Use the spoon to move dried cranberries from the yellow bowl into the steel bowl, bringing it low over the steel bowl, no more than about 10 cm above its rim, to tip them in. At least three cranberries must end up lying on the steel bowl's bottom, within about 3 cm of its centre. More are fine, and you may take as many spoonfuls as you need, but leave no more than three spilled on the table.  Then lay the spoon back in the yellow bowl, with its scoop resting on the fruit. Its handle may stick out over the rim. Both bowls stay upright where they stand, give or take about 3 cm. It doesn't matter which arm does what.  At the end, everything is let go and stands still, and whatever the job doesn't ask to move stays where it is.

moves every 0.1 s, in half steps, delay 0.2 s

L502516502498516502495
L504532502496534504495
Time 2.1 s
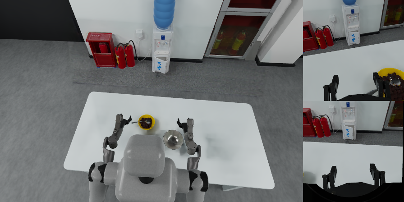C557 R564782392494527596600498506072e563774247 L451787401523528593597500477072e421776261

L494538505495538507492
L495538507495536507495
L497536508497536506493
L499538506497538506495
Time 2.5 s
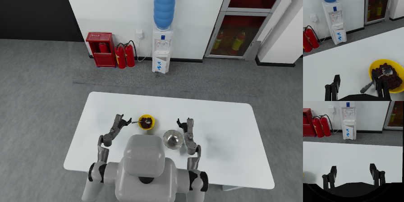C557 R564782392494527596600498506072e563774247 L452794400546532583587501451065e411773266

L499538506497538506492
L499538506497538506494
L499538508495538507492
L499538508495536507495
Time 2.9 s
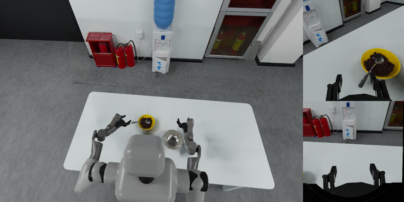C557 R564782392494527596600498506072e563774247 L453802401566536566570502428056e401770277

L499536508497536506493
L499538508497538506495
L499534510496534504492
L499526510496528504494
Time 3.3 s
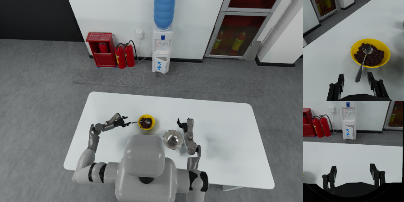C557 R564782392494527596600498506072e563774247 L454810400580541543547502412048e398766292

L499522508496522504500
L501510508498512502500
L503508506500510500495e493482533
L502512502500514502495e494478539
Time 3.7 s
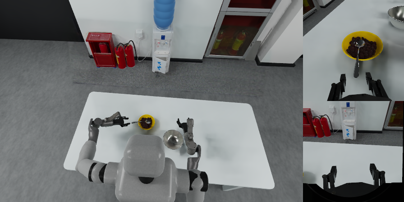C557 R564782392494527596600498506072e563774247 L454814402585544529532501405043e399764304

L496518500498516504500
L500514504498516502500
L503514506498514502500
L503508506498508502500e501480532
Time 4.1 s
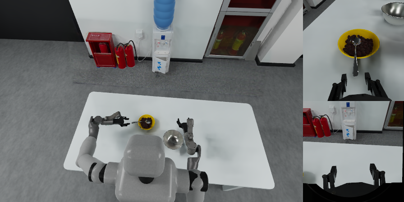C557 R564782392494527596600498506072e563774247 L454817401587545519521500402039e399761311

Le492484515
L496504498
hold
hold
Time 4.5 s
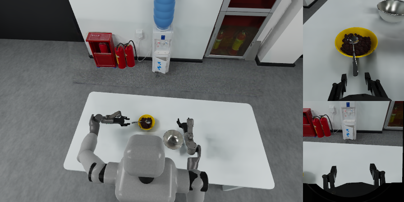C557 R564782392494527596600498506072e563774247 L454818402588546515518499402039e400759316

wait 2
L515512504
L527524505
L530528503
L522522502
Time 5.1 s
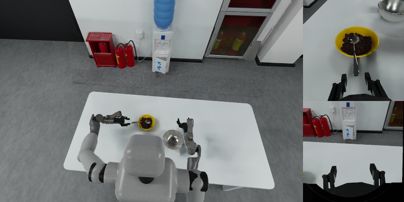C557 R564782392494527596600498506072e563774247 L457820403588546516518500402039e401759317

L518516502500502500491e506492515
L516514502500502500491e504490516
L510514501500500502494
L510510503
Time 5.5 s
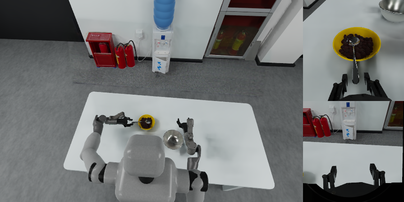C557 R564782392494527596600498506072e563774247 L461824403588545515517500401031e404759319

L514510500
L510508499
L508506501
L508506501e501490512
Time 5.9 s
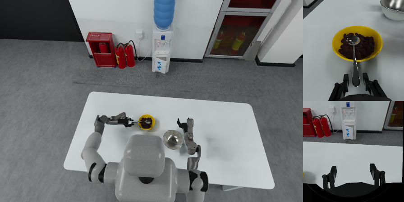C557 R564782392494527596600498506072e563774247 L463826403588545516518500402030e405759321

L508504499498502500470e499490510
L498506496498502502470
L498502500500500500482
L500502500500500500486
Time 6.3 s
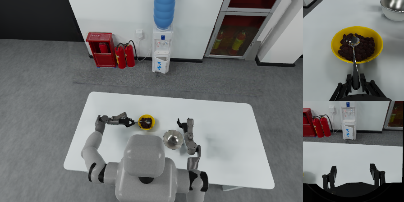C557 R564782392494527596600498506072e563774247 L464826404588545515517500402014e405758322

L502502500500500500486
L502502498500500500486
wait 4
L498494502513504509490
L497488506526506515490
L496484504532508517490
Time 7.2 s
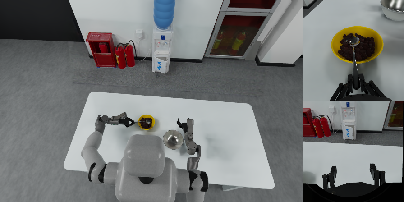C557 R564782392494527596600498506072e563774247 L464826404587547517517504402014e404758321

L500484502532510517490
L500484504530514515490
L500486504530516515490
L498490502523516512490
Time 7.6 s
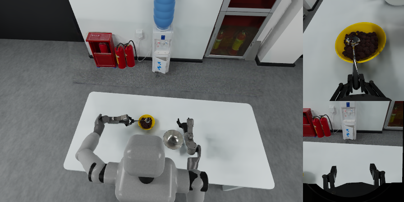C557 R564782392494527596600498506072e563774247 L463823406582553522508528404014e399756317

L498494498517518506490
L497498492508514503490
L497500486502508502490
L498500480502506500490
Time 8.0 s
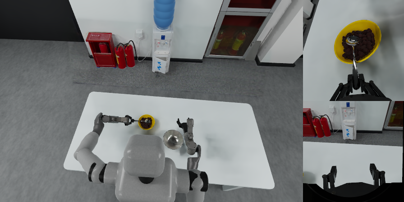C557 R564782392494527596600498506072e563774247 L463822405581554520496541409014e397755317

L498500478
L497502476500504500490
L497500474
L499500476498504500490
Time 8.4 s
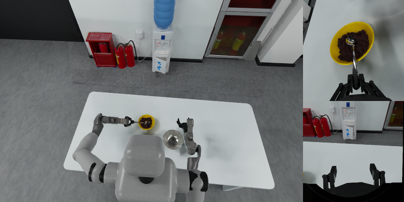C557 R564782392494527596600498506072e563774247 L462822401582555518493541409014e395755316

L500500478
L499502490483502496490
L498504498469498493490
L497500508467494493490
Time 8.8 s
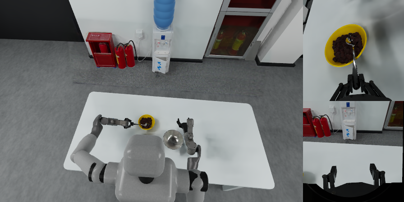C557 R564782392494527596600498506072e563774247 L462822397583554513491536407014e395754315

L498496504467492491490
L500486500465492492490
L500478500465494492490
L500466502471496493490e501476526
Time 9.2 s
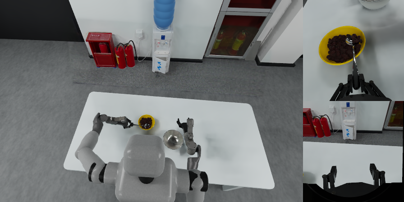C557 R564782392494527596600498506072e563774247 L462822396585552502496511401014e399754320

L500460500475496495490e490472519
L494480497486498500490
L498492500
hold
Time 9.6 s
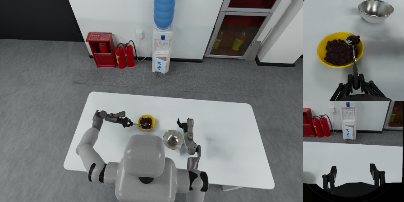C557 R564782392494527596600498506072e563774247 L462816396588548496499494400014e400751324

hold
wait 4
L519494490
L536488480
L551486468
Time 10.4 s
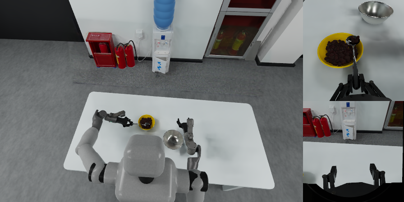C557 R564782392494527596600498506072e563774247 L463815396588548497500493400014e398751323

L558484464502502502490
L547488467e479488488
L549492465e481488492
L552494464500502504490
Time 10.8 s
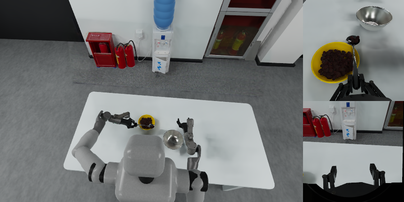C557 R564782392494527596600498506072e563774247 L473812390588548497500494400014e394751319

L564486461
L564490459502502504490
L564494459504502504490
L564492459504504504490
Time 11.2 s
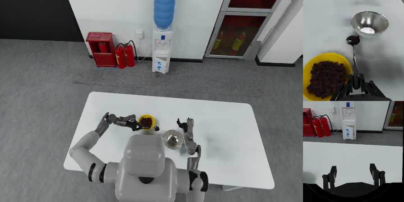C557 R564782392494527596600498506072e563774247 L485810383586551498500495400014e392750317

L562492459505504508490
L564490461509504509490
L562490461509504509490
L559494466518506514490
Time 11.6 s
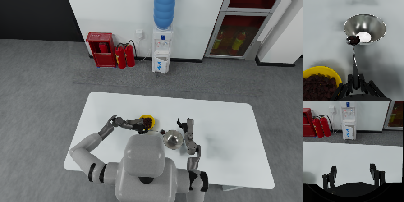C557 R564782392494527596600498506072e563774247 L497809376583556499499500400014e393751317

L555498472524508520490
L540494480515506510490
L535498486519508508490
L530508495525508511490
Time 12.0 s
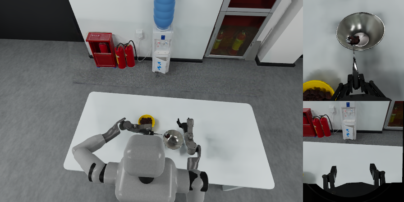C557 R564782392494527596600498506072e563774247 L507809370577564503495511401014e395752318

L531502489519508508490
L521504492521510506490
L520504496527512505490
L517504494521510504490e508510497
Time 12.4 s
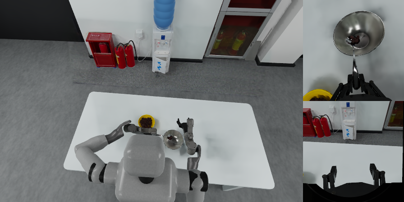C557 R564782392494527596600498506072e563774247 L512811369572568510488527404014e397753320

L515502492524510501490e503508494
L513504493530514501490
L509508489532516503490
L507508493534516502490
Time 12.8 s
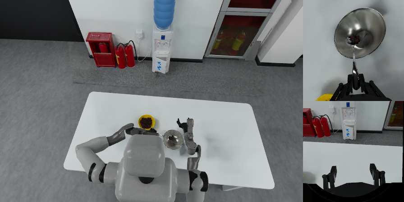C557 R564782392494527596600498506072e563774247 L514811369572567518480545413014e397753319

L505506491534516502490
L503506492532516501490
L503504492532516501490
L501504494532516501490
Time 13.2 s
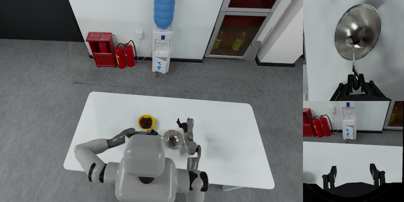C557 R564782392494527596600498506072e563774247 L515812368573562527470565431014e395753318

L501502492532516499490
L497504494532516501490
L497508494518510500490
L498506498
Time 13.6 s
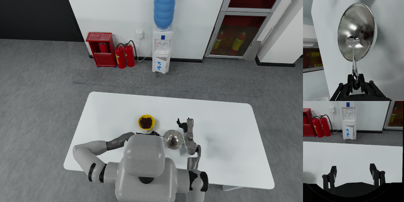C557 R564782392494527596600498506072e563774247 L516812368577555533463580453014e394752317

hold
hold
hold
L488484503487492495490
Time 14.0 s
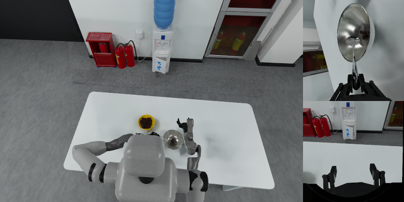C557 R564782392494527596600498506072e563774247 L516813368577554533463581455014e392751316

L477464509475486491490
L466458518470482487490
L458466523470482487490
L449478530469484489490
L446482536468484487490
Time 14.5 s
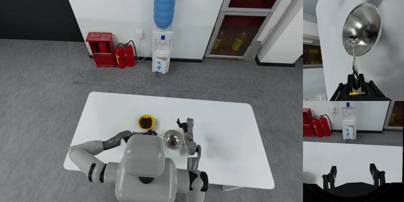C557 R564782392494527596600498506072e563774247 L509806370578554531476572434014e388748314

L438496545473484489490
L436508545473484493490
L453510533481488496490
L455508535485490496490
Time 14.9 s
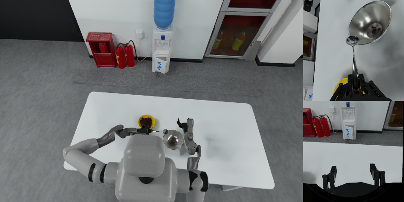C557 R564782392494527596600498506072e563774247 L498805377579555527490556418014e384744312

L448512540479490492490
L437516549477488494490
L463508534490494497490
L465508532489494495490
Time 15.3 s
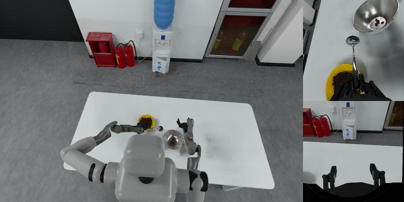C557 R564782392494527596600498506072e563774247 L488808384580555524498543410014e384743312

L456512537481492494490
L441518551479490494490
L465508534489494495490e510512503
L465514534487492495490e513516505
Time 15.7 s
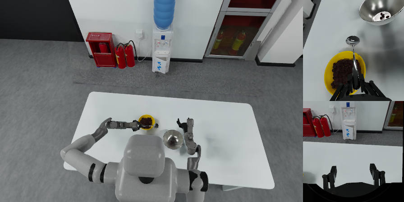C557 R564782392494527596600498506072e563774247 L479811391581554521504532405014e385744313

L457522535479492490490
L450524540479490492490
L460524536481490492490
L471526529481492492490
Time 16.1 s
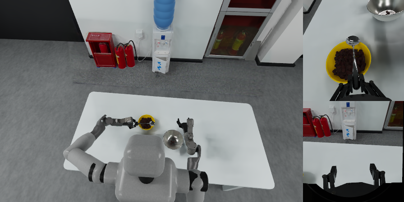C557 R564782392494527596600498506072e563774247 L470815397583553519510519402014e388747315

L474526523483494492490
L480518520487494493490
L489510513494496497490
L497508508496498496490
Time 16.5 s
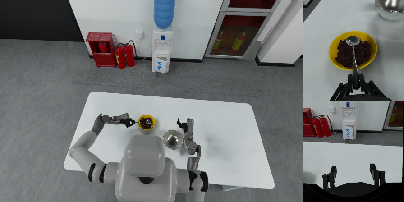C557 R564782392494527596600498506072e563774247 L465820401585551516516506401014e393749319

L499510506
L499512506496500496490
L500512504
L500512504498498496490
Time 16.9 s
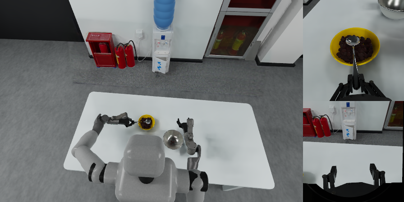C557 R564782392494527596600498506072e563774247 L464823402586550515516503401014e396751321

L498512502
L498510502498500496490
L500504502
L502498504
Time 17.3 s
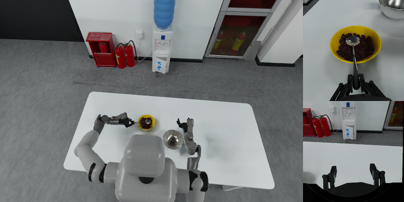C557 R564782392494527596600498506072e563774247 L463825402586548515517500401014e398752322

L502496502
L502498502
hold
hold
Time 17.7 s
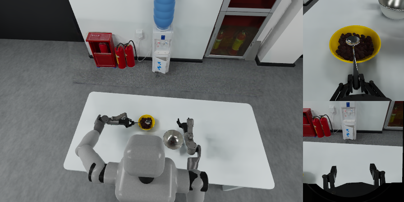C557 R564782392494527596600498506072e563774247 L464825402587548515517500401014e399752323

hold
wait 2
L500498500500500500516
L500498500500500500516
L500500500500500500514
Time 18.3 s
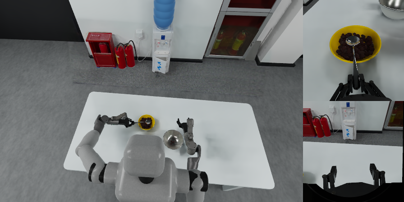C557 R564782392494527596600498506072e563774247 L464825402587548515517500401015e400752323

hold
hold
hold
hold
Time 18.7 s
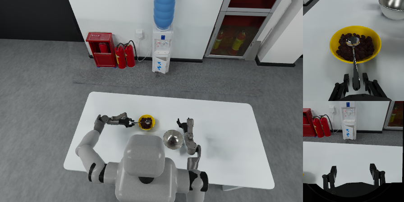C557 R564782392494527596600498506072e563774247 L464825402587547515517500401029e398752322

L484488498500500500506
L469476495500500500506
L451448491498498502507
L442424486
L463448490
L489486495
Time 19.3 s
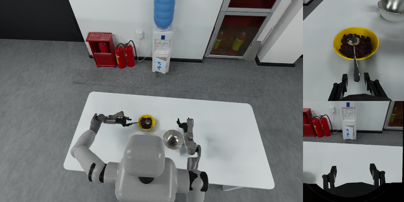C557 R564782392494527596600498506072e563774247 L455815401586548516518500402037e393748320

L506502495
L504504496
L502504496
L502504496
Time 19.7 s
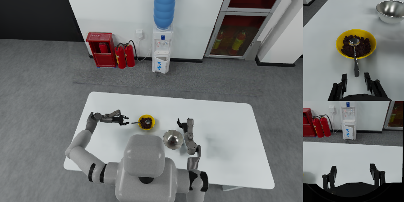C557 R564782392494527596600498506072e563774247 L453813401586548516518500402037e389746318

hold
hold
hold
hold
hold
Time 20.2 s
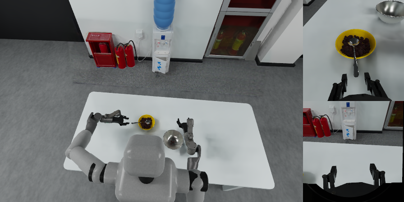C557 R564782392494527596600498506072e563774247 L453813401586548515518500402037e389746318

hold
hold
hold
hold
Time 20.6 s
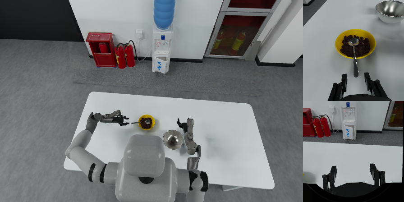C557 R564782392494527596600498506072e563774247 L453813401586548515518500402037e389746318

hold
hold
hold
hold
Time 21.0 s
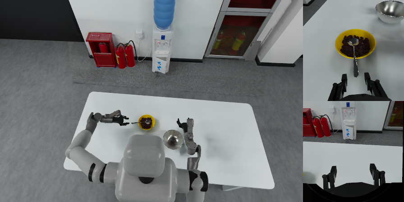C557 R564782392494527596600498506072e563774247 L453813401586548515518500402037e389746318

done
